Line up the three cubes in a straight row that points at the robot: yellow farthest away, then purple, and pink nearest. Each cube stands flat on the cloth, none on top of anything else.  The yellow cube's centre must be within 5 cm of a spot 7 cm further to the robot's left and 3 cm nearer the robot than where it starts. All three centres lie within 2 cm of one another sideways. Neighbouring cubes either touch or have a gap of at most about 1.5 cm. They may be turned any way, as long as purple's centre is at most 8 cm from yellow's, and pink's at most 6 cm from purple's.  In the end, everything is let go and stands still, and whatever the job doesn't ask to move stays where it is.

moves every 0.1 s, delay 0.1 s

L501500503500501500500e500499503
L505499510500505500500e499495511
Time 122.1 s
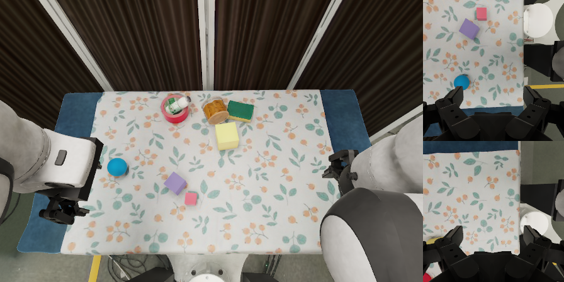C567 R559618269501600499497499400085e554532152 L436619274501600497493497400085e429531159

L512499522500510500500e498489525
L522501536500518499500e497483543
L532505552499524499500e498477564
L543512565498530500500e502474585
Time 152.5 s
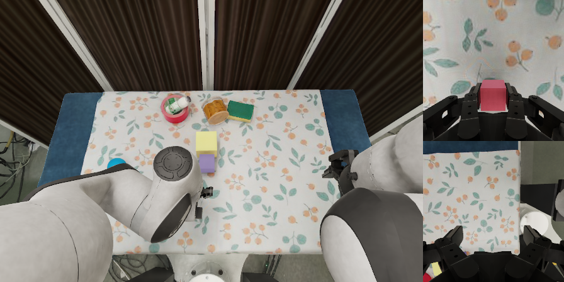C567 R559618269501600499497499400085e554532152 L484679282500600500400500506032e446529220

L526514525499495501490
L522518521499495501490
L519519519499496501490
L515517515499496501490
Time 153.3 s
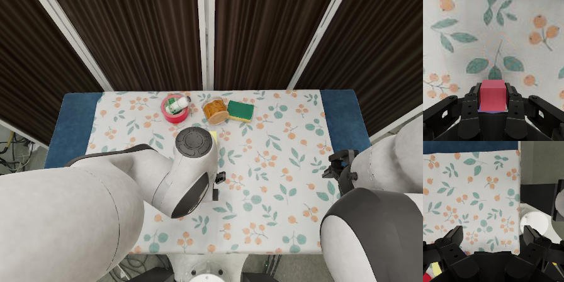C567 R559618269501600499497499400085e554532152 L492681292501600499400501502032e450533227

L506518510
L505518511
L504517510
L504514509
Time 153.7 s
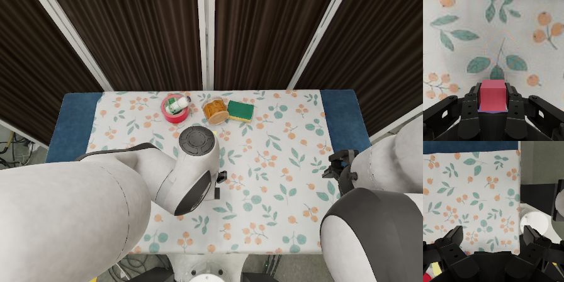C567 R559618269501600499497499400085e554532152 L493684293501600498400501501032e452535230

L503512509
L503511508
L503510508
L503510508
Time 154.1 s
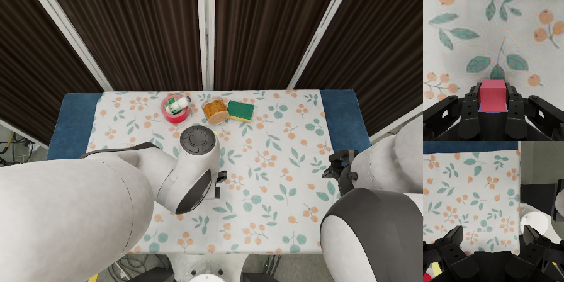C567 R559618269501600499497499400085e554532152 L493684293500600498400500501032e452535231

L503509507
L503508505
L502505503
L501502501
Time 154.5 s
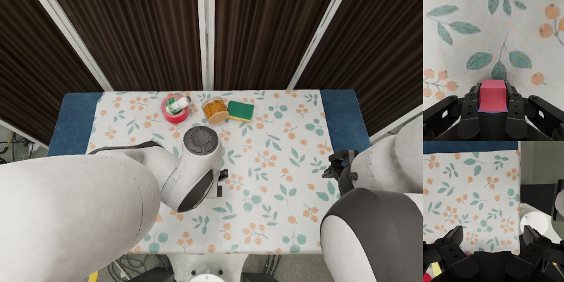C567 R559618269501600499497499400085e554532152 L494687295499600499400499499032e454537232

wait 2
L499498499
L499498499
L499498499
L499498499
L499498499
L499499499
L499499499
L499498500500500499528
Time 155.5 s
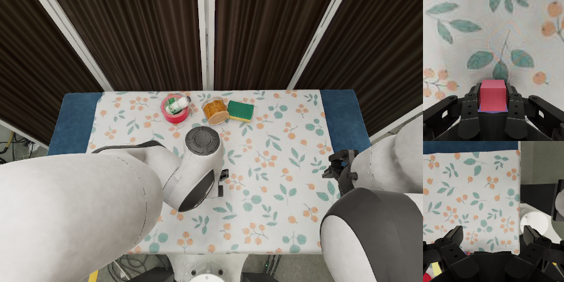C567 R559618269501600499497499400085e554532152 L494687295499600500400499500032e454537233

L499497500500500499528
L497483497500500499528
L494469495500500499522
L483454493500500499533
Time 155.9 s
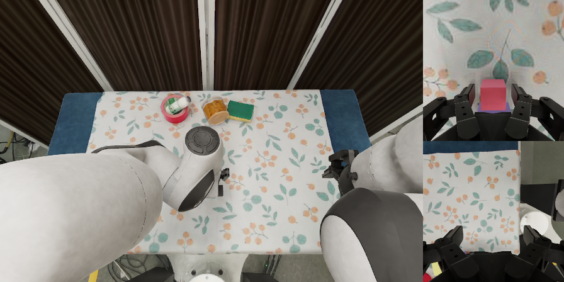C567 R559618269501600499497499400085e554532152 L494686296500600500400500499056e454537232

L472442489499500500525
L457438485499501500525
L447438482499502500513
L440442479
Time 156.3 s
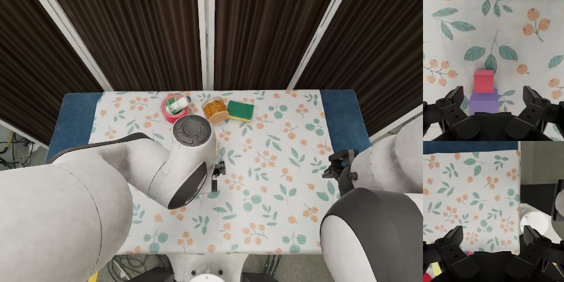C567 R559618269501600499497499400085e554532152 L488673296499600501400499498085e447531223

L438446476
L442451475498502498500
L448455475498502498500
L466469479498502498500
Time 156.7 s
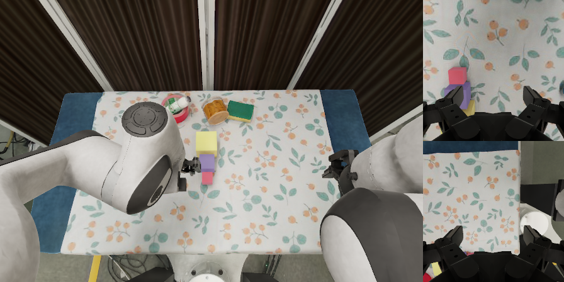C567 R559618269501600499497499400085e554532152 L471659293498600501400498498085e437525207

L482481483499502498500
L494492487499503498500
L499498489498503499500
L500500490498503499500
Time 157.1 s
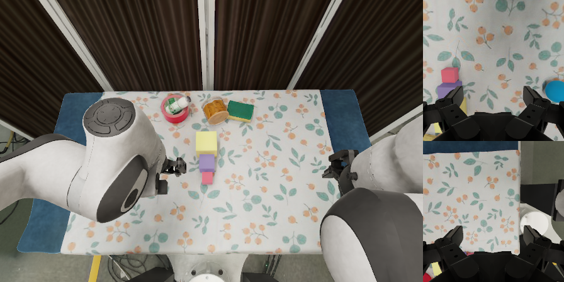C567 R559618269501600499497499400085e554532152 L464652291499600502400499497085e431524198

L500500492498503499500
L501499493498502499500
L501498494
L502497496
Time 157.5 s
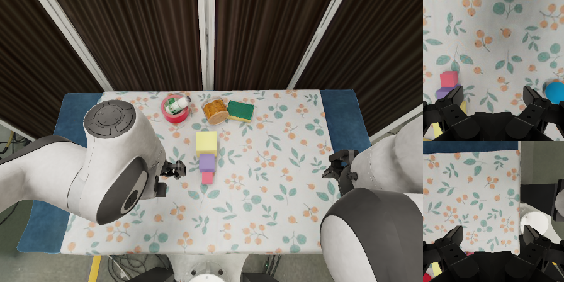C567 R559618269501600499497499400085e554532152 L464653289499600500400499499085e431524198

L501497498
L500497499
hold
hold
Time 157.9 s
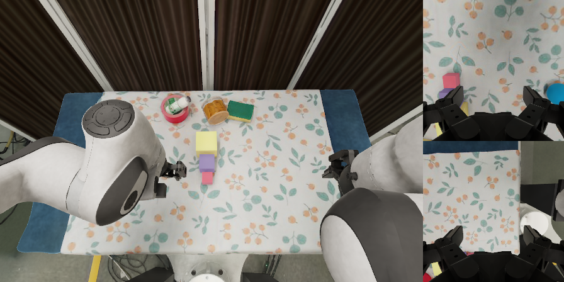C567 R559618269501600499497499400085e554532152 L465652289500600500400500500085e431524197

hold
hold
hold
hold
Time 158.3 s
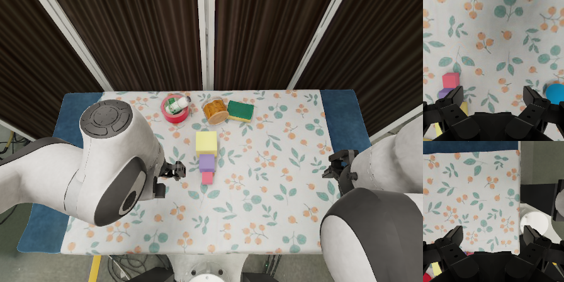C567 R559618269501600499497499400085e554532152 L464652289500600500400500499085e431524196

hold
hold
hold
hold
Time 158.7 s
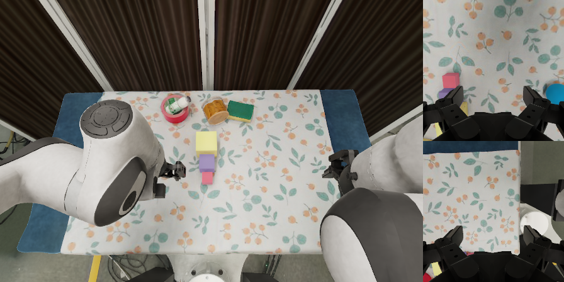C567 R559618269501600499497499400085e554532152 L464652289500600500400500499085e431524196

hold
hold
hold
hold
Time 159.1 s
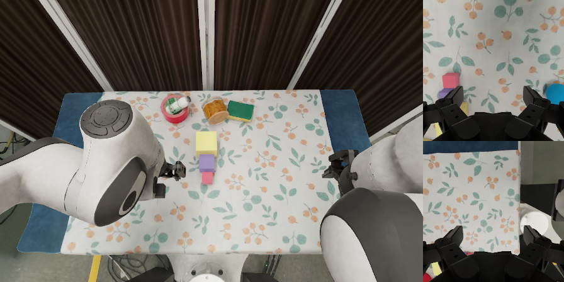C567 R559618269501600499497499400085e554532152 L464652289500600500400500499085e431524196

hold
hold
hold
hold
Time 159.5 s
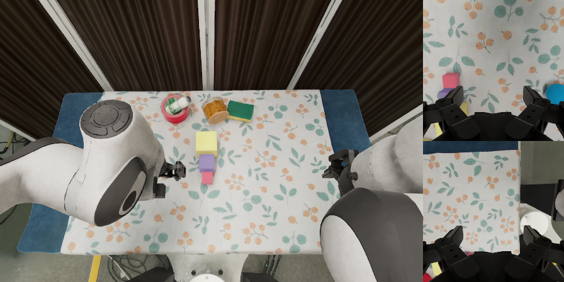C567 R559618269501600499497499400085e554532152 L464652289500600500400500499085e431524196

done
